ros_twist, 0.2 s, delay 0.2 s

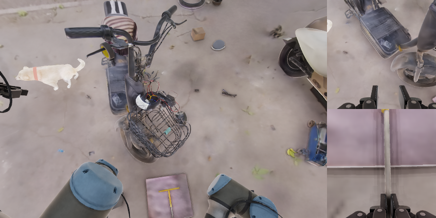R -180 -61 51, 25 3 -97, 15 -99 0, 9. L 394 560 942, 42 -17 -89, -37 -93 0, 32. Camera 77 21 1467, 43 1 -90, 2 -100 0

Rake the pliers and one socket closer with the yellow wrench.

right_twist: {linear: {x: 0.079, y: 0.011, z: 0.221}, angular: {x: -0.06, y: 0.25, z: 0.00}}
right_gripper: {position: 0.000}
left_twist: {linear: {x: 0.000, y: 0.000, z: 0.000}, angular: {x: 0.00, y: 0.00, z: 0.00}}
left_gripper: {position: 0.031}
